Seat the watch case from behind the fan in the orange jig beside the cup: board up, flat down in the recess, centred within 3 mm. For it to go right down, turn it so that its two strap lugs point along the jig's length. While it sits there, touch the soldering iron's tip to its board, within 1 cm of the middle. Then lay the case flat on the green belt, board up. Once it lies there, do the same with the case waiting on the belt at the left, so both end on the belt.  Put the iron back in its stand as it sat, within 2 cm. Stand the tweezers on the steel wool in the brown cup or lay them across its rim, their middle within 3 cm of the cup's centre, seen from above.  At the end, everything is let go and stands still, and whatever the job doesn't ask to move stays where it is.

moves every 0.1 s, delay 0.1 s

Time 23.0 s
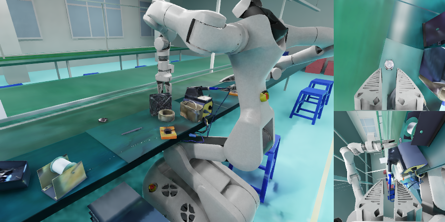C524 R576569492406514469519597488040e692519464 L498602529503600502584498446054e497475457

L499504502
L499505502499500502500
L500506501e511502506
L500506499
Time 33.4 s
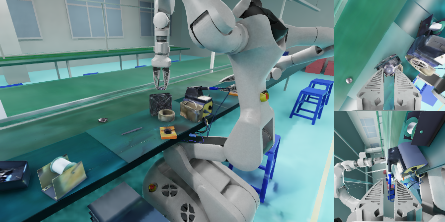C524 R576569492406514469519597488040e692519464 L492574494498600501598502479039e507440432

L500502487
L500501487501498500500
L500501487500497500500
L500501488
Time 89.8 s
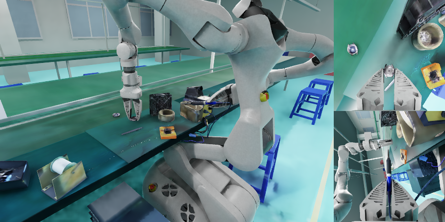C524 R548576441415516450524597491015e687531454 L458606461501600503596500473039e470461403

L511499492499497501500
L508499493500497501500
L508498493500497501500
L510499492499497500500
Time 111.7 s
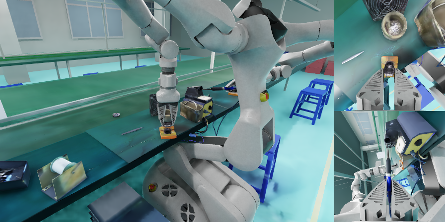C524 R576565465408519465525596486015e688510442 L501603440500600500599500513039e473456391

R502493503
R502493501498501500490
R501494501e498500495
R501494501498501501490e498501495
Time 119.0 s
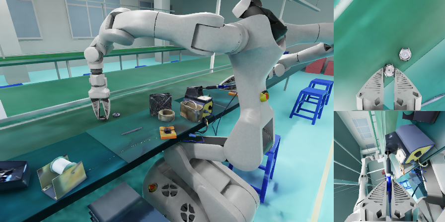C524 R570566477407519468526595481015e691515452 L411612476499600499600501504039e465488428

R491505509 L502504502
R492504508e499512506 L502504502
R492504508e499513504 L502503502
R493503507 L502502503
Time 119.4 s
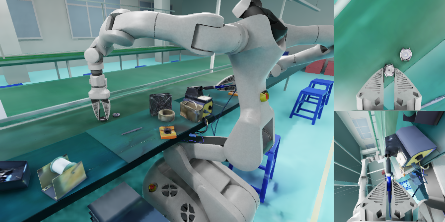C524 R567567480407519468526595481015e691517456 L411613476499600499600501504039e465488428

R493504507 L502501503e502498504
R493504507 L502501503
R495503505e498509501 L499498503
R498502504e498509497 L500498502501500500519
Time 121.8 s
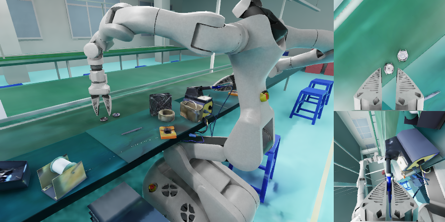C524 R564569483407519468526595481015e690524459 L412607477500600500600500504056e466484428

L499499497e503496503
L499499497
L499498502
hold
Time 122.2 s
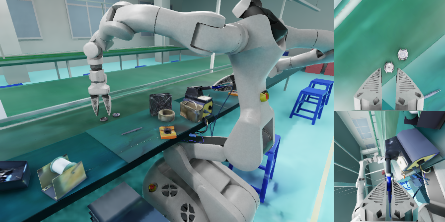C524 R564569483407519468526595481015e690524459 L412607476500600499600500504056e466483429

hold
hold
hold
hold
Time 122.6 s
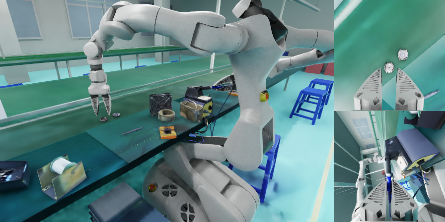C524 R564569483407519468526595481015e690524458 L412607476500600499600500505056e466483428

R499501501501501501490 L505500496500506500500
R497502502 L510500493500513500500
R496502504 L509499492500514500500
R497501504 L509498493501510500500
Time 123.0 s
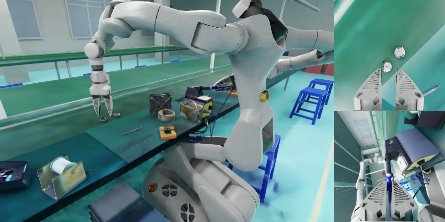C524 R564569483407519469525595481015e690525458 L414607475500600499600500494056e465481425

R498501503501500501490 L512499492501507500500
R498501503 L511499490500507500500
R498501503 L511499490500507500500
R498501502 L511499491500507500500
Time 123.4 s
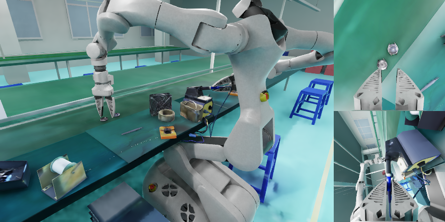C524 R563570484407518469524595482015e690526458 L419607472500600500599500483056e464477418

R498501502501500501490 L511499491500507500500
R498501502 L506499495500505500500
R499500502e501497503 L506499495500504501500
R499500502e502496503 L509500492500505501500
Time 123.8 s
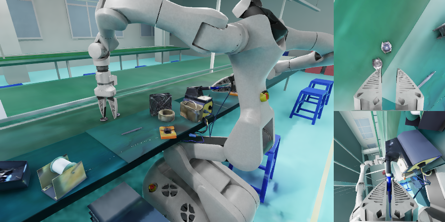C524 R562570484407518469524596483015e690527459 L423607469500600500597500475056e464475413

R499501502 L511500490500506500500
R499501502501500500490 L511499491500506500500
R499501502 L511499492500506500500
R498501502501500501490 L511499491500506501500
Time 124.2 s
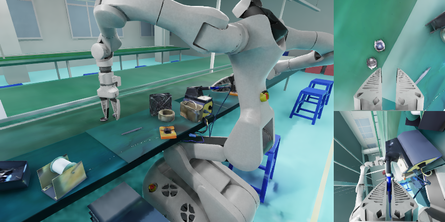C524 R562570484407518469524596483015e690527460 L428607466501600500595499468056e464473408

R498501502 L509499493500505501500
R499501502 L509499493500505500500
L510500492500505500500
Re502494502 L512500491500505500500
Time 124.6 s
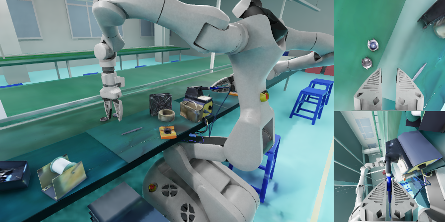C524 R562571485406517469523596484015e690528460 L432607463500600500592500461056e464472404

Re502494502 L511499492500506501500
L511499492500506501500
L511499492501506500500
L509499494501505500500
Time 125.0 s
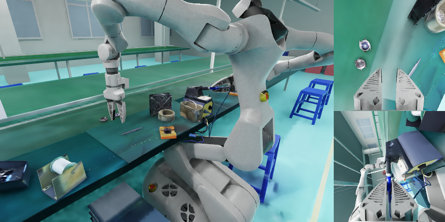C524 R562571485406517469523596484015e690527461 L437607459500600500589500454056e464470399

R500500500501500500523 L510499494500505500500
R500500500501500500523 L511499493500505501500
R500499500500501500520 L512499492500506500500
L511499492500506500500
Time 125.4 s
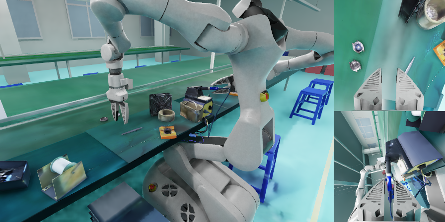C524 R562571485406517469523596484034e690527461 L442607456500600500586500448056e465469395

L512499492500506500500
L513499492500506500500
L511499493500505500500
L511499493500506500500
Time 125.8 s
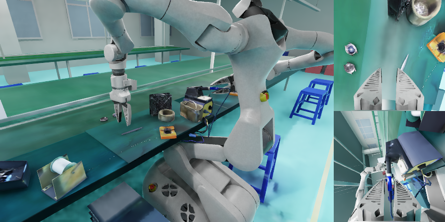C524 R562571485406517470523596484035e690527460 L446608453500600500581500442056e466468391

L511499492500507500500
L513499493501507500500
L513499493501507500500
L512499493500507500500
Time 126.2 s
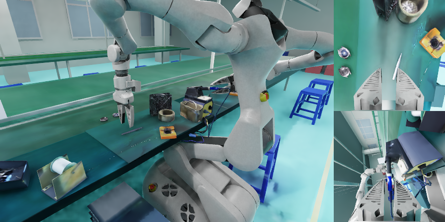C524 R562571485406517470523596484035e690527460 L451608449500600500576500435056e466467388

L511498493500507500500
L508499495500505500500
R504500501 L505498498500504500500e499505490
R508499503 L503499498500504501500e499507491
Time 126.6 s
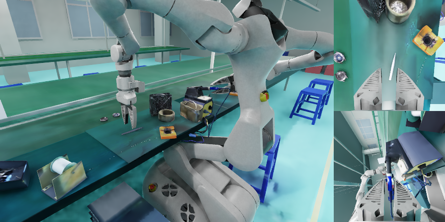C524 R562570485406517470523596484035e690527460 L454607447500600500570500429056e467467384

R510499502 L505501497500503500500
R510499501 L504501496500503500500
R509500501e502493503 L502500498500503500500
R508500501e502493504 L502500499500503500500
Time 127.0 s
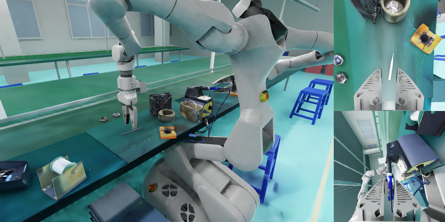C524 R565569486406517470522596484035e690526459 L456607446500600500567500426056e467468382

R507501501 L502500498500503500500
R506501501 L502500498e498507493
R506500501 L502499499500503500500e498509492
R506500501 L503501498
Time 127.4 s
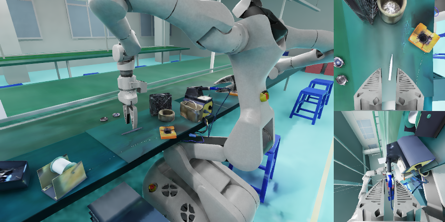C524 R567569487406517470522596484035e691524460 L456607446500600501565501424056e467469380

R505500500 L503501498
R505500500e502494503 L502500499500502500500
R505500500e502494504
R504501501 L501500499
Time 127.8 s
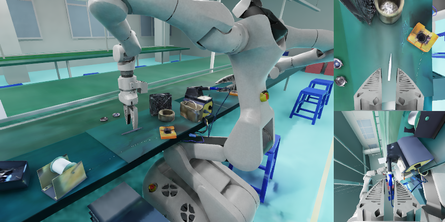C524 R569569487406517470522596484035e691523460 L457607446500600501563500423056e467470379

R503501501 L501500498499502500500e498507496
R503501500 Le498507495
R504501499 L503502498
R504500500 L500500499500501501500
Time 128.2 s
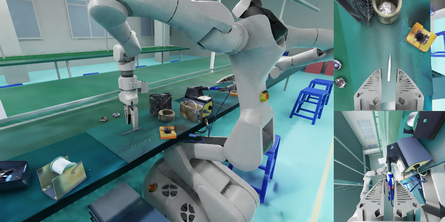C524 R570569488406517470522596484035e691522460 L458607445501600500562500421056e467472378

R504500500
R504500500 L499499500500502501500
R504500500e501495504 L500499499
R503500500e502495504
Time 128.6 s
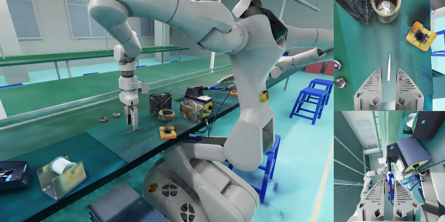C524 R571569488406517470522596484035e691522460 L457608445500600500561500421056e467472378

R503501500 L502500500500502500500
R502501501
R502501500 Le500504496
Le500504496
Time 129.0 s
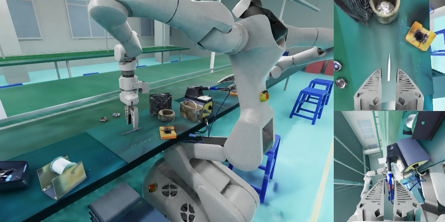C524 R572568489406517470522596484035e691521460 L458607445499600500560500420056e467472377

L501501498
hold
hold
hold
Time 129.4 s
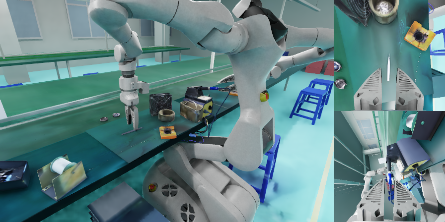C524 R572569488406517470523596484035e691521460 L458608445500600500560500420056e467473377

hold
hold
L500502501500500500494
L499505501500501500494
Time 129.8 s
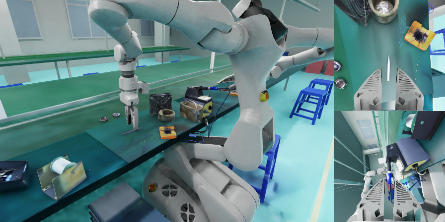C524 R572569488406517470523596484035e691521460 L458608445500600500560500420055e467473376

L499508500500501500488
L498508501501501500490
L499508501500501500488
L499508500500501500491
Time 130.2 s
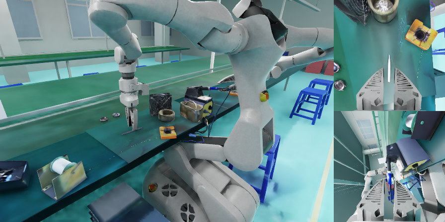C524 R572569488406517470523596484035e691521460 L458610445500600500558500419037e466474377

L499507500500501500495
L499507500
L500507500
L500506500
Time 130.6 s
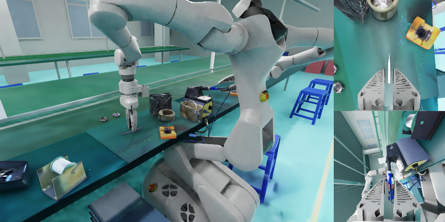C524 R572569488406517470523596484035e691521460 L457612445500600500558500418030e465475378

L499505501
L499504501
L499503501
L499502501
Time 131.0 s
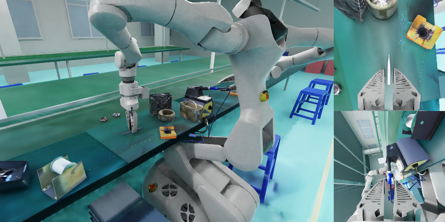C524 R572569488406517470523596484035e691521460 L458614445500600500558500418030e465475379

L499501501
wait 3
L500501500500500500494
L500501500500500500494
L500500500500500500488
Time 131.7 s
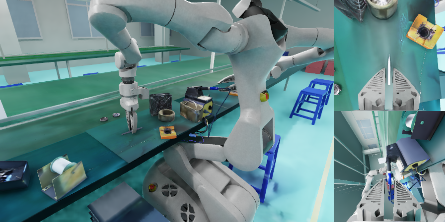C524 R572569488406517470523596484035e691521460 L457614445500600500558500418025e465476379

L500500500500500500488
L500500500500500500490
L500500500500500500494
L500500500500500500495
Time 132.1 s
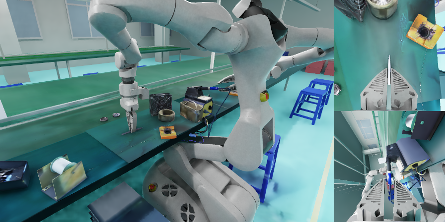C524 R572569488406517470523596484035e691521460 L457614445500600500558500418009e465476379

L500500500500500500495
L500500500500500500495
L500500500500500500495
L500500500500500500504
hold
L500494500
L500488500
L500486500
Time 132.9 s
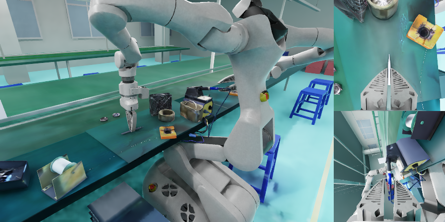C524 R572569488406517470523596484035e691521460 L457613445499600500558500418008e465475379

L501486500
L501485499
L501485499501500501500e505496489
L501489499
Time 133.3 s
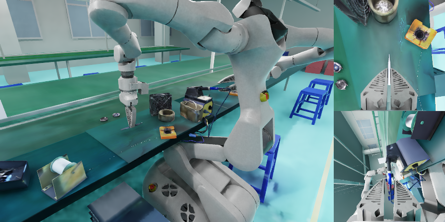C524 R572569488406517470523596484035e691521460 L457608445499600500557501418008e467473377

L500488499
L500486499
L499485499
L500490498
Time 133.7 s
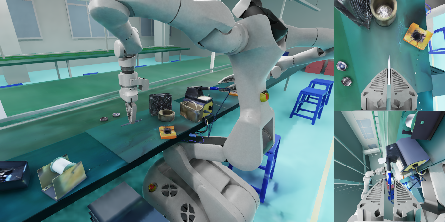C524 R572569488406517470523596484035e691521460 L457603446498600501557502418008e468472374

L501496498
L501499498
L501500498
L501500498
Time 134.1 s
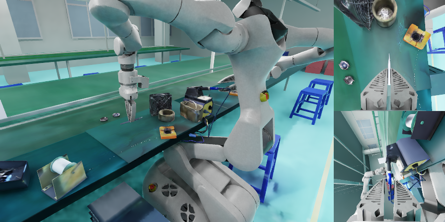C524 R572569488406517470523596484035e691521460 L457601445498600501557502418008e469471373

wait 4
L502499502e501498501
L503496507500502501500e501491508
L505492516501505502500e503481519
L509488524501507502500e505472531
L515485532500509502500e509466541
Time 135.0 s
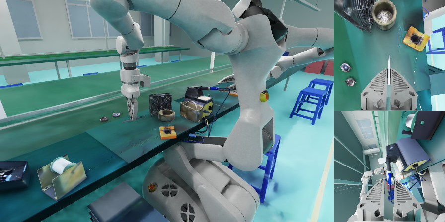C524 R572569488406517470523596484035e691521460 L460599449498600501555502417008e470466378

L521487537500510502500e513465550
L530492538499511501500e518466557
L538495538499511500500e525468560
L545500537499510500500e530473561
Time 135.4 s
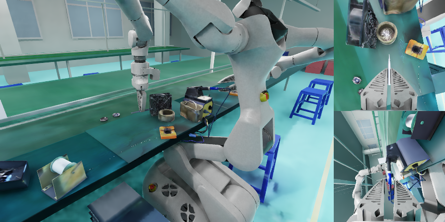C524 R572569488406517470523596484035e691521460 L470594463498600502545503411008e476453397

L549504533499509500500e534479558
L550508527499508500500e535485554
L547511521499507500500e535490547
L542512515499506500500e531495539
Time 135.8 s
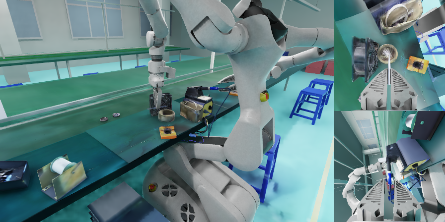C524 R572569488406517470523596484035e691521460 L490595475499600501536501407008e488445418

L533511511499504499500e525498530
L521508507e515500518
L510503505e507500508
L505501503
